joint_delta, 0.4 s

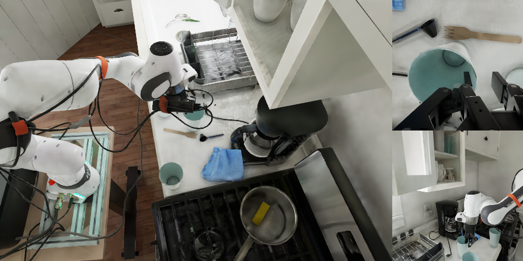R joints 75 -14 -47 -139 -22 133 -36, 447 210 133, 13 -2 -99, -97 19 -13, 32. Camera 457 -324 1017, 4 45 -89, 100 -7 1

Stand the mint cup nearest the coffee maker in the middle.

R511535484501519532472499
